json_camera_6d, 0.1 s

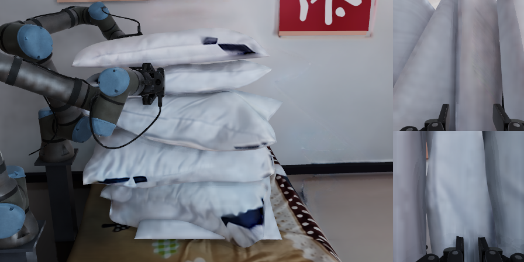R -132 -153 1447, 32 -6 95, 0 100 6, 18. L -229 -283 1767, 54 55 -63, 6 -78 -63, 52. Camera 950, 0 -94 -35
{"right": {"position": [-0.132, -0.153, 1.447], "rotation": [0.949, 0.017, -0.316, 0.002, 0.998, 0.060], "gripper": 0.018}, "left": {"position": [-0.229, -0.283, 1.767], "rotation": [0.837, -0.307, 0.453, 0.055, -0.776, -0.628], "gripper": 0.052}}

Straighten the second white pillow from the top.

{"right": {"position": [-0.134, -0.151, 1.445], "rotation": [0.934, 0.033, -0.356, -0.013, 0.998, 0.060], "gripper": 0.000}, "left": {"position": [-0.229, -0.282, 1.767], "rotation": [0.836, -0.308, 0.454, 0.055, -0.776, -0.628], "gripper": 0.053}}
